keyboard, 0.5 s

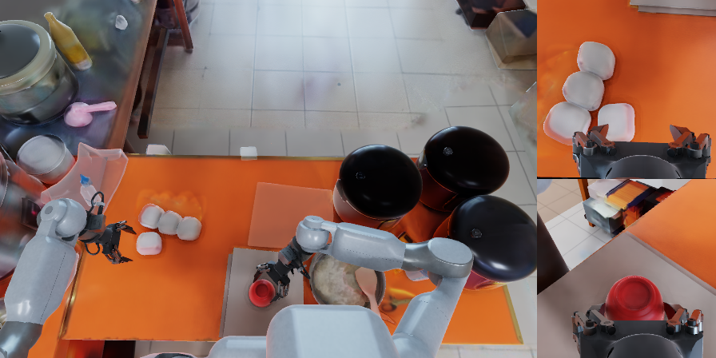R -23 1186 173, -48 77 -43, -67 0 74, 85. L -441 1084 297, 30 96 2, 4 0 -100, 88. Camera 1225, 0 89 45, 100 0 0

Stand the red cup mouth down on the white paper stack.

R> a1 f8 w1 x19
